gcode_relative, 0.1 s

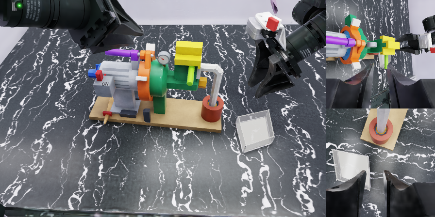R 313 -183 106, -17 74 -65, 97 25 4, 32. L 268 76 264, 74 -50 -45, -6 -72 69, 25. Camera -104 -8 483, 67 5 -74, 6 -100 -2

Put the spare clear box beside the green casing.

T1 G91 G1 X0.1 Y-1.1 Z-3.5 A-0.3 B-0.1 C0.1 S31.9
T2 G91 G1 X0.0 Y0.0 Z0.0 A0.0 B0.0 C0.0 S24.5
